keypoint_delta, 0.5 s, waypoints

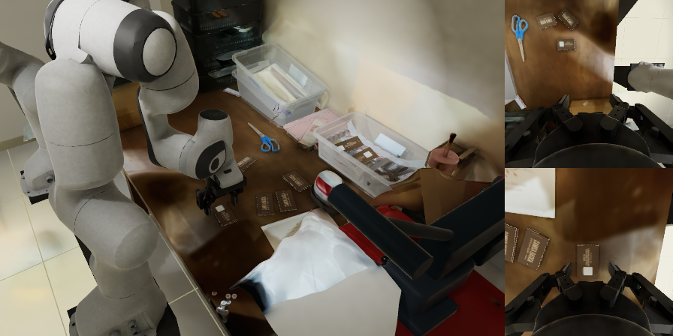R -93 851 804, 0 100 0, -86 0 -52, 76. L -350 591 1177, -2 100 -2, -82 -3 -57, 85. Camera 886, 0 65 76, 100 0 0

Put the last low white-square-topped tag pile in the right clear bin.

R502522504496500497502499503
